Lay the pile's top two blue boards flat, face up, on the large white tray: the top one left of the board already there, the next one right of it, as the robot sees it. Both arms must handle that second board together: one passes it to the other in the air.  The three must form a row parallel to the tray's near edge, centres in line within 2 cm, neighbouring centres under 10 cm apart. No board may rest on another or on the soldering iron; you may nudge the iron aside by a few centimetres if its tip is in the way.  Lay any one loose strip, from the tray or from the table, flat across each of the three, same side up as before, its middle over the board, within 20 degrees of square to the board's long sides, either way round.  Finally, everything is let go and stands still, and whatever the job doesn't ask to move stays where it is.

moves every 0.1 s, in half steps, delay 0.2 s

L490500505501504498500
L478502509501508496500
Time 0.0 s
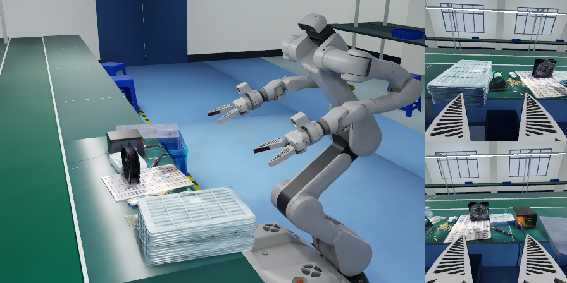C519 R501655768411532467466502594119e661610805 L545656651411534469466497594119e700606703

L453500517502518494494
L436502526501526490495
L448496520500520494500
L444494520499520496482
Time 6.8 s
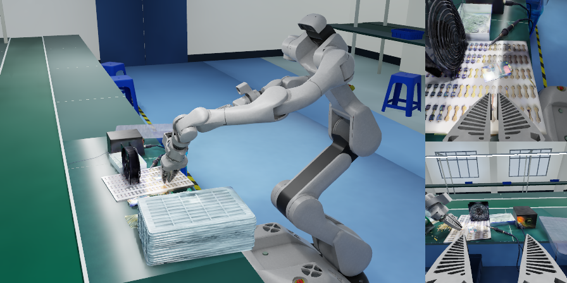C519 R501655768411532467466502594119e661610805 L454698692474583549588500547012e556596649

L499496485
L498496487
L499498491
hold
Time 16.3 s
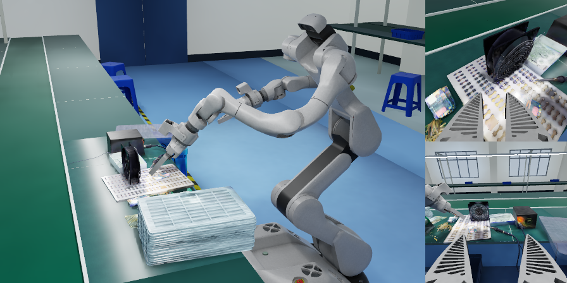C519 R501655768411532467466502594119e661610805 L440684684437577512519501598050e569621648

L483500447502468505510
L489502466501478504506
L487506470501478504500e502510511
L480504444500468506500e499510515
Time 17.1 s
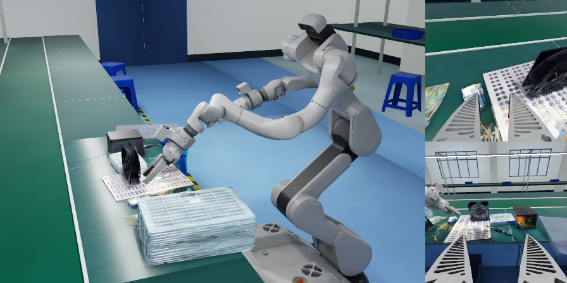C519 R501655768411532467466502594119e661610805 L435684665432572488483500599062e571628656

L487510476501480504500
L485514465498476506500
L487516470499478504500
L492510482499486502500
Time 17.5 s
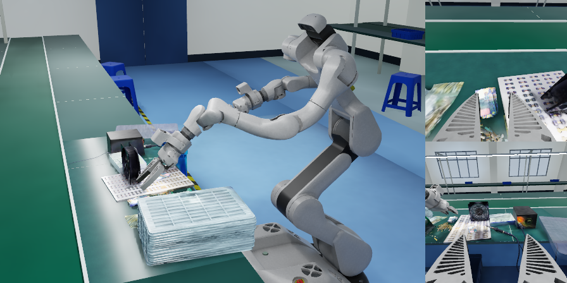C519 R501655768411532467466502594119e661610805 L432686656433570475466500594062e570630660

L492506487499486504500
L492508487499486504500
L493510489499488502500
L495506490499492502500
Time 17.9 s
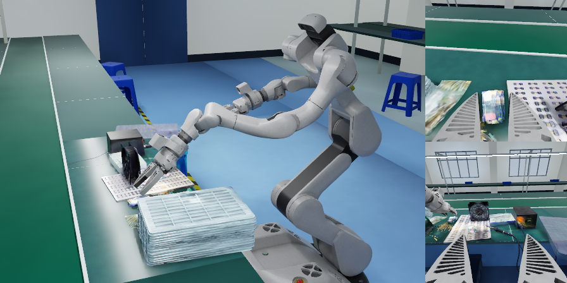C519 R501655768411532467466502594119e661610805 L431690651435568467455500589062e569629664

L494502492499492502500
L494504492499492502500
L493504495499494502500
L495504496
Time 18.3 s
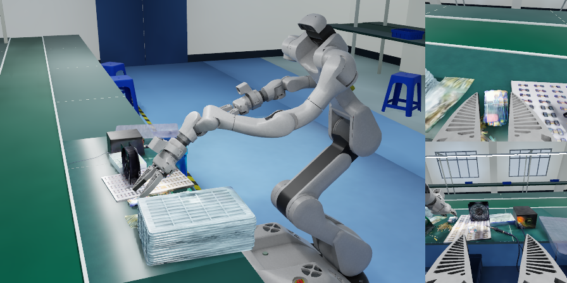C519 R501655768411532467466502594119e661610805 L430692649437568463449500586062e567629666

L497502497499496502500
L496498499
L498496499
L498496499
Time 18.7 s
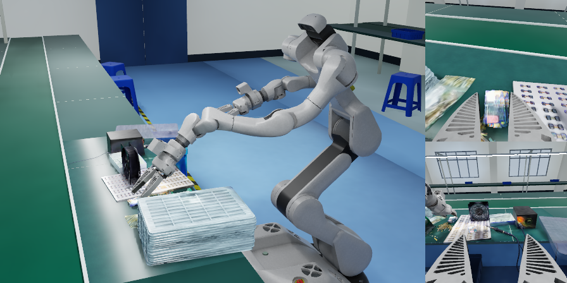C519 R501655768411532467466502594119e661610805 L430693649437568461447500585062e566628667

L496496499
L498496499
L498496499
hold
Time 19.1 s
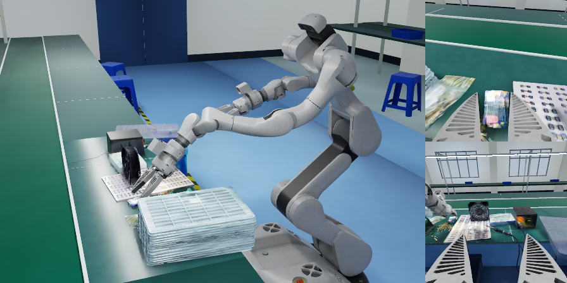C519 R501655768411532467466502594119e661610805 L430693649438567461446500584062e566628667

hold
hold
L500504500500500500495
L498508499500500500495
L498516499500502500492
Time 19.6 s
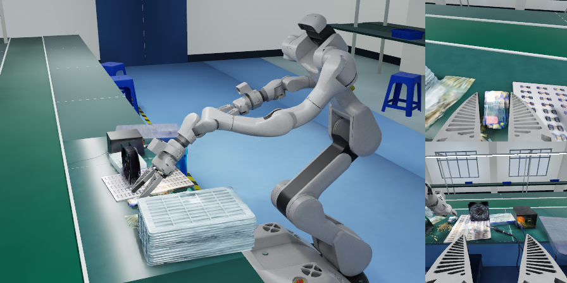C519 R501655768411532467466502594119e661610805 L430693649437567460446500584062e566628667

L498518499500502500494
L501516498
L501512498
L500506500
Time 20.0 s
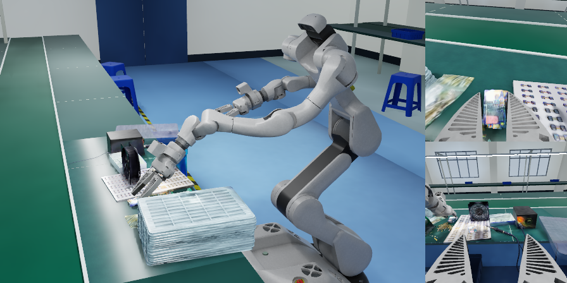C519 R501655768411532467466502594119e661610805 L429696649437567461447499585052e566628667

L500504500
L500502500498502499495
L500502500498502499495
L500502500500500500492
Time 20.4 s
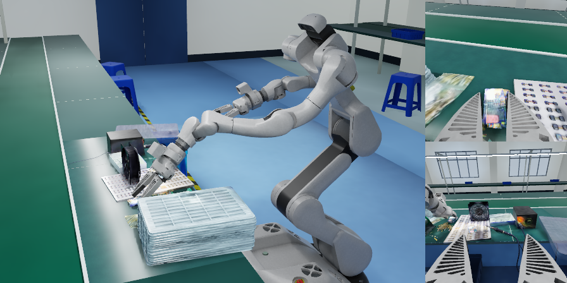C519 R501655768411532467466502594119e661610805 L429697649437567461447500585051e566628667

L500502500500500500492
L500502500500500500492
L500502500500500500492
L500502500500500500495
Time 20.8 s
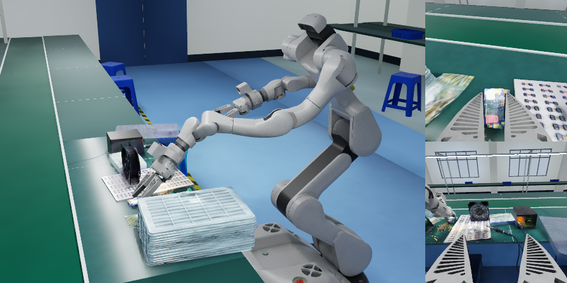C519 R501655768411532467466502594119e661610805 L429697648437567461447500585043e566628667

L500500500500500500495
L502494501500500500506
L502488501
L503478503
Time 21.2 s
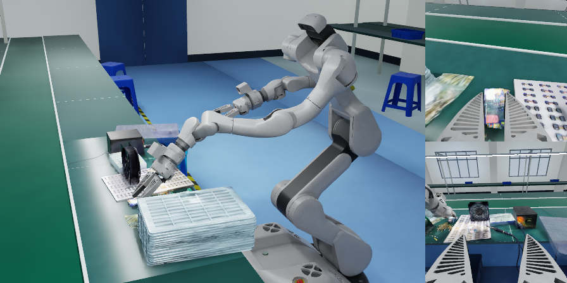C519 R501655768411532467466502594119e661610805 L429697648437567461447500585043e566628667

L506470506
L506470513
L508474520
L505486517
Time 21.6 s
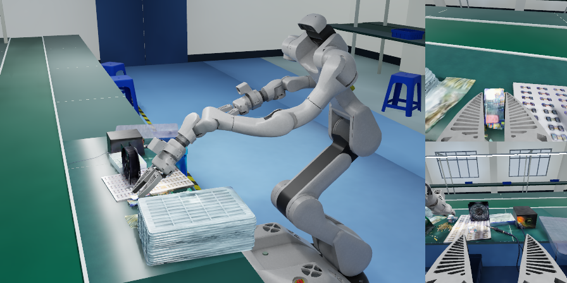C519 R501655768411532467466502594119e661610805 L430691649437567460447501585043e567629667

L503496510
L502502505
L501502504
hold
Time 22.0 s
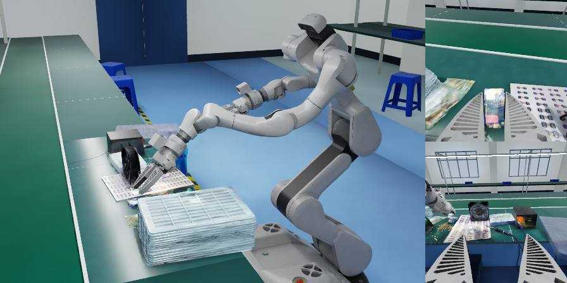C519 R501655768411532467466502594119e661610805 L431689650437567460447501585043e567629668

hold
hold
hold
hold
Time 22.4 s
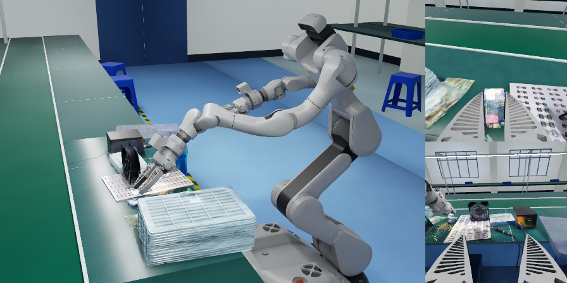C519 R501655768411532467466502594119e661610805 L431689651437567461447500585043e567630668

L506494506500504500500
L510490514
L525488530498508499500
L537488551500514500500
L530496541500512500500
L533506539498510499500e530532523
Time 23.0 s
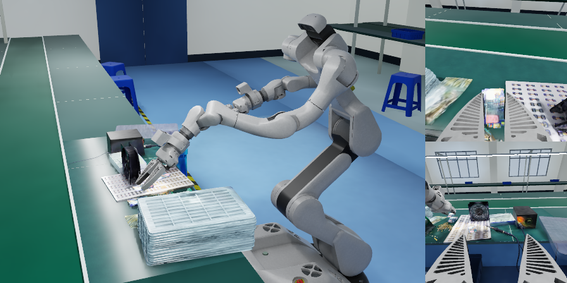C519 R501655768411532467466502594119e661610805 L433686656435567464451499587043e570633669

L539506552498510499500e535536532
L543508569501512498500
L528506540501508498500
L527514537500508500500
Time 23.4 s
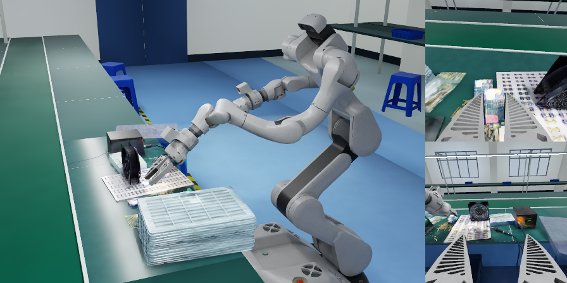C519 R501655768411532467466502594119e661610805 L440686666432567469458500591043e577640672

L533518550500512500500
L539526557498514499500
L526518535498508499500e526518516
L521522525501508498500e523516513
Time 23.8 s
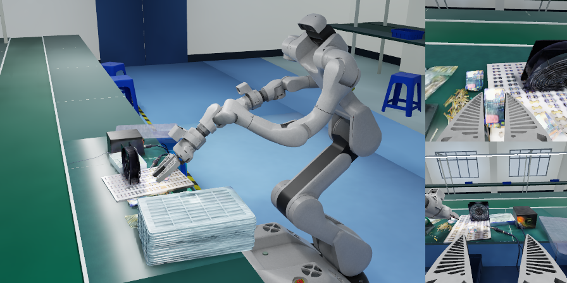C519 R501655768411532467466502594119e661610805 L446688675430567473464500593043e583644674

L520522528501508498500
L519524524500508500500
L517520519498508499500
L513514511
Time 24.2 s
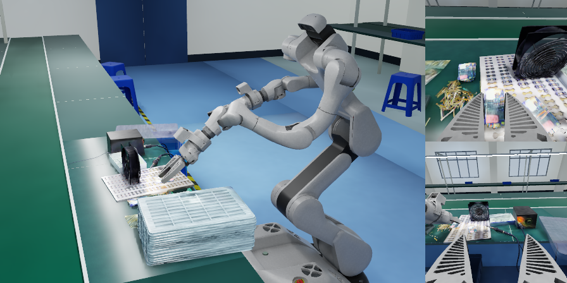C519 R501655768411532467466502594119e661610805 L450692682429567478470499595043e587647676

L507514509499506502500
L505514504499506502500
L505512498498504499500
L503508503498506499500
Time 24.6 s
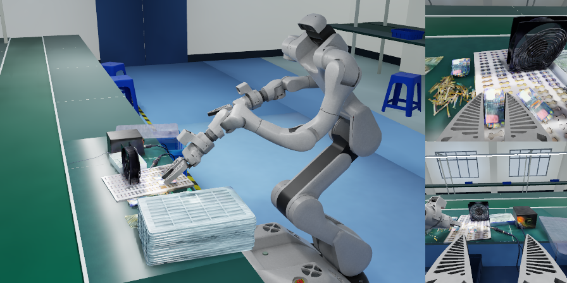C519 R501655768411532467466502594119e661610805 L452695685428567481474499597043e590648675

L502510505500506500500
L503508503
L503506503500504500500
L501506504
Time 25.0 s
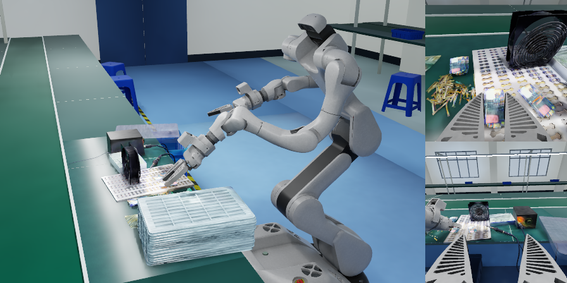C519 R501655768411532467466502594119e661610805 L453697685428567483477500597043e591649673

L499504502497504501514
L499502504499502502513
L500502500500500500509
hold
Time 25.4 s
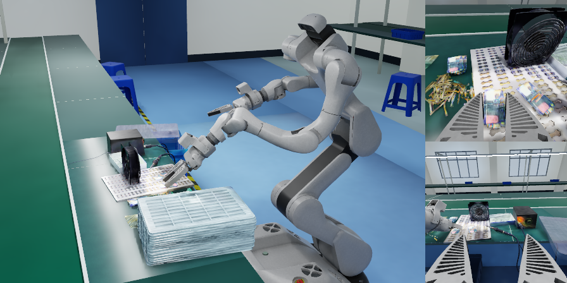C519 R501655768411532467466502594119e661610805 L453698685427567484479500598050e592649672

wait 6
L498490495
L496482492500496500500
L483462477501490498505
L472448466502486494505
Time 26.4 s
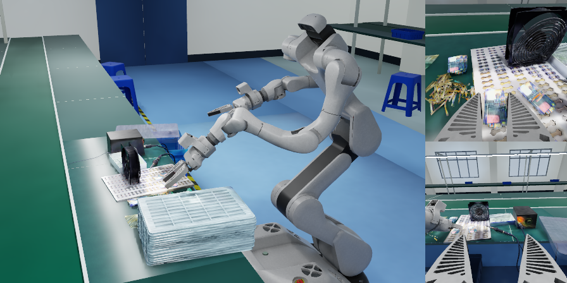C519 R501655768411532467466502594119e661610805 L453697684428567484478500598054e591648672

L462452459502486494506
L457462459503488497505
L459470455503490499500
L459480454503490499500
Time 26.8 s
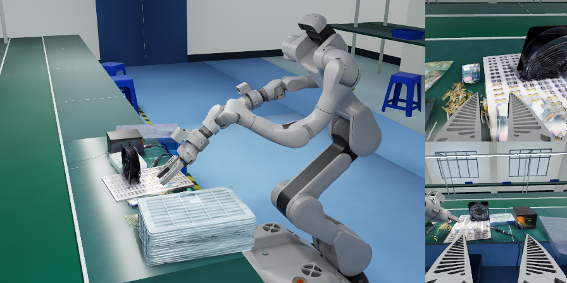C519 R501655768411532467466502594119e661610805 L448690675433570477468501595060e583644674

L458488447503488497500
L454488443501488496500
L454494443501488498500
L459500447501488498500
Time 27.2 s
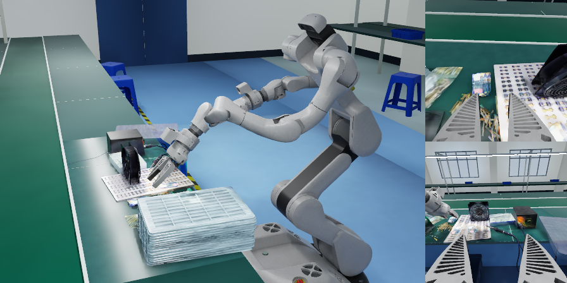C519 R501655768411532467466502594119e661610805 L441688664437573473461500592061e574637672

L465504456501488498500
L472500466503492499500
L477502475502494501500
L482506479500494500500
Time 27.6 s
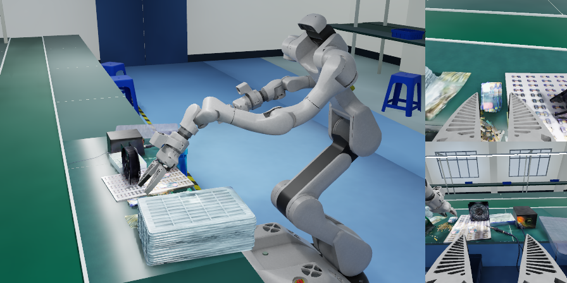C519 R501655768411532467466502594119e661610805 L434690655441574468453501588061e566629669

L486510480500494500500
L488506487
L489504490500496500500
L491502488e488480492
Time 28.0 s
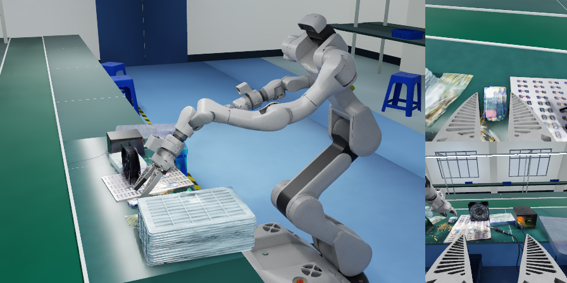C519 R501655768411532467466502594119e661610805 L431692651443575467450500587061e563624668

L492500493
L495504490500496500500
L496506492
L494504498
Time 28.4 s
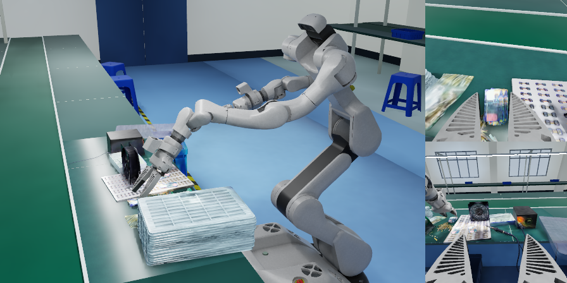C519 R501655768411532467466502594119e661610805 L430693649444575466449501586061e561621667

L494502500
L496498501
L496496499
L497496501
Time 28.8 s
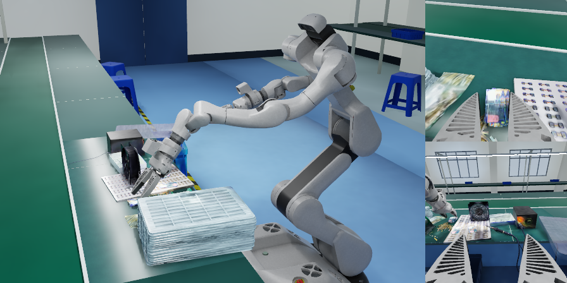C519 R501655768411532467466502594119e661610805 L430695648445576465448501585061e560620667

L497496501
hold
hold
hold
L500504500500500500495
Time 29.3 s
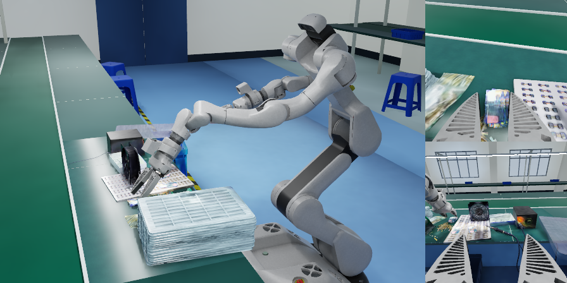C519 R501655768411532467466502594119e661610805 L429694648444575465448500585061e560620667

L500510500500500500495
L500516500500502500492
L501518498500502500494
L502518494
L504514495
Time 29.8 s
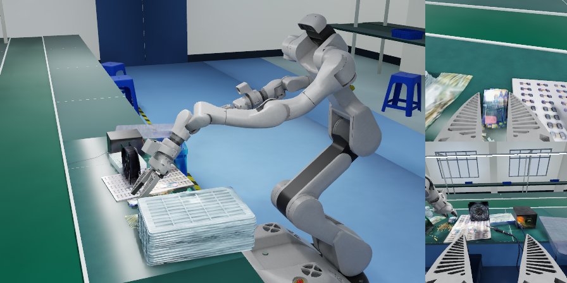C519 R501655768411532467466502594119e661610805 L429696649443575466448500586053e560620667

L501508496
L501504496
L501502496500500500495
L501502496500500500495e499494491
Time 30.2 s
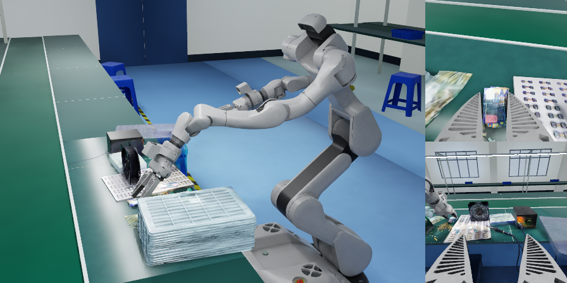C519 R501655768411532467466502594119e661610805 L429698649444575466448500586051e560619667

L501502496501500498492e499494491
L503502492501500498492
L501502503500502500492
L500502506500502500492
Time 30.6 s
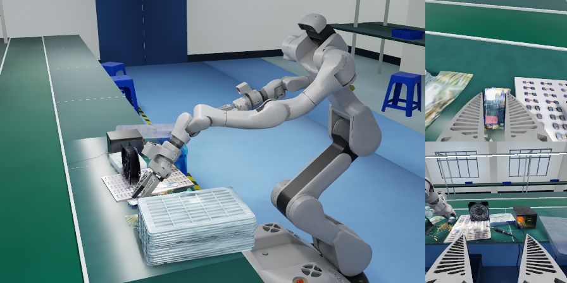C519 R501655768411532467466502594119e661610805 L429698648444575466448500586043e560619666

L502504501501500498495
L503502499500500500495
L502494501500500500506
L503490499
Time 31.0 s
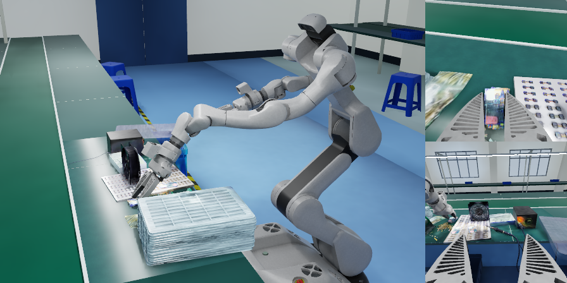C519 R501655768411532467466502594119e661610805 L429698648444575466449500586042e560619666

L501476504
L502464507
L503466514
L506472519
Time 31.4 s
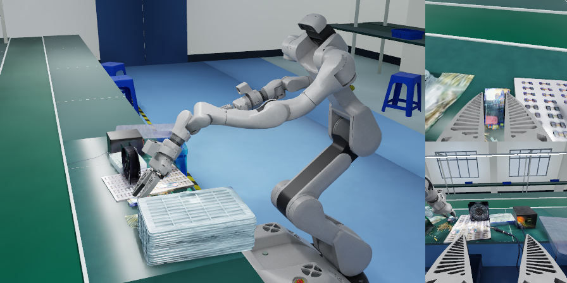C519 R501655768411532467466502594119e661610805 L430695648444575466449501586042e560620666

L505484517
L501496509
L501500504
hold
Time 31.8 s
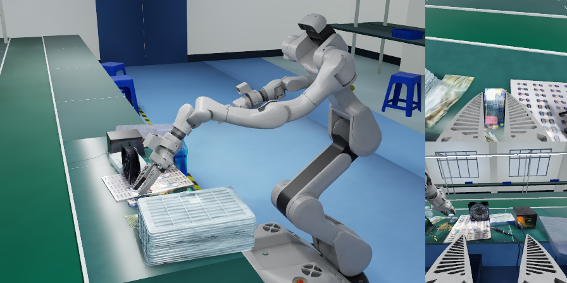C519 R501655768411532467466502594119e661610805 L431690650444575466449501586042e561621667

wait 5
R495502490 L506496508
R490502481 L512494515500504500500
R478510460500500500485 L525490537500510500500
R470514442499500502485 L535488551500512500500
R473512452499500502495 L529494542500510500500
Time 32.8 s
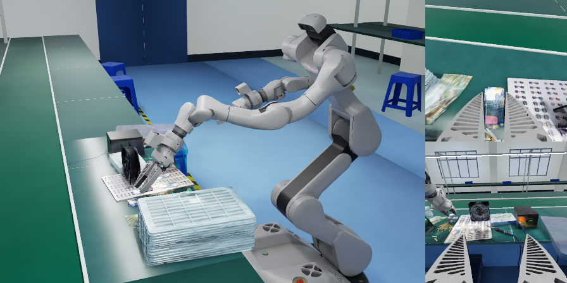C519 R500655766411532467466503594114e659612805 L432688653443575468451500587042e563624668

R475516453501502503485 L527498550500510500500
R473524444501504504484 L527494561498510499500
R469526438500504506493 L527494571501512498500
R477512462 L517498548501508498500
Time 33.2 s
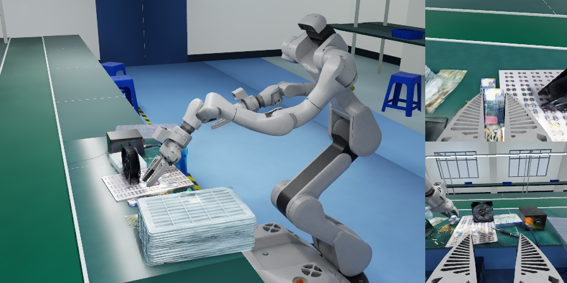C519 R495659755411531468467503594090e654622803 L438686663441575471457500590042e568631671

R477510462498502506484 L515498548500508500500
R474520448497504508484 L518496562500510500500
R470526440499506508494 L520496573500512500500
R477514462500504506500 L514498550500508500500
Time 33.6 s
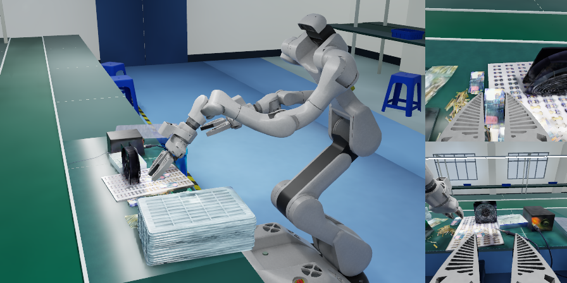C519 R491664745409528469469502595073e650629799 L442685674439576475463500593042e570635675

R477514462498504506493 L512500549500508500500
R473522450499506508493 L511500564500512500500
R468526440499506510500 L511498576500514500500
R476514460497504508500 L508498548500508500500
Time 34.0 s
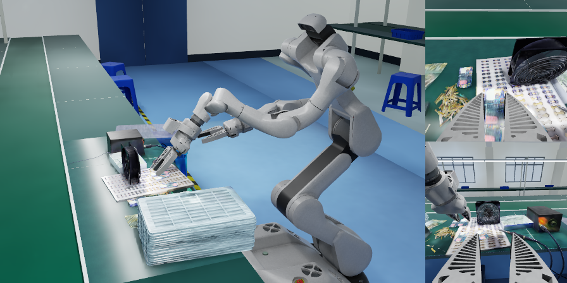C519 R487669736407525472472501596065e644634793 L445684685438575479469500595042e572637679

R476514461498504506500e464530487 L504500542500506500500
R469522451499504508500e452536481 L501500551500506500500
R464526440499504508500 L502500560500508500500
R474512459498504506500 L500500536
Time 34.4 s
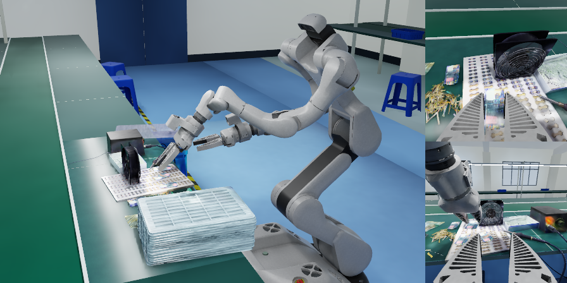C519 R482675727405521476475501597062e638640788 L446684696437576483475500597042e573638682

R471510462497504508500 L498502518
R462518457499504508500e442532479 L497502514
R460518452499504508500e435534481 L496500516499502502500
R468508465497504508500 L497498509
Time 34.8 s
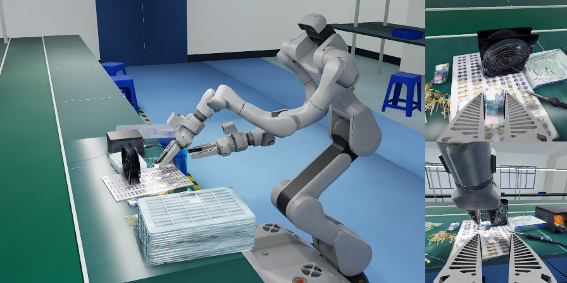C519 R476680719404517478478500598062e629645782 L446684703436576486478500598042e573637685

R472504473498502506500
R473504475
R475504480499502504500
R477502487e462516499
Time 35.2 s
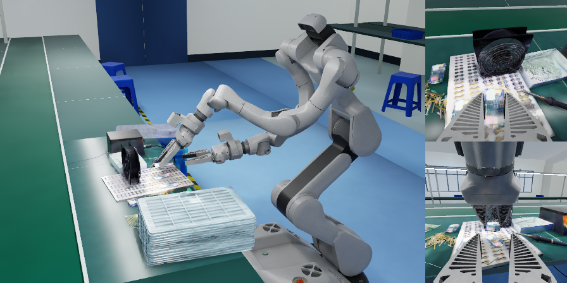C519 R470683712403513480480499598062e620649779 L446684706436576487479499598042e573637686

R481500489499504504500e466516507
R484498490
R488500492
R490500492
